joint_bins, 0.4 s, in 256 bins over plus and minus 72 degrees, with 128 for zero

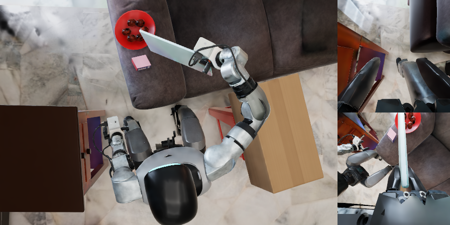R joints -59 -64 34 7 27 71 68, 319 -198 917, 24 36 -90, 73 -67 -7, 8. L joints -10 10 7 81 6 -17 -1, 181 193 547, 53 6 -85, -4 -99 -9, 78. Camera 204 -1 1898, -3 -4 -100, -26 -97 5

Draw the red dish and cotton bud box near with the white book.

102 143 153 133 114 124 136 0 128 128 128 128 128 128 128 255
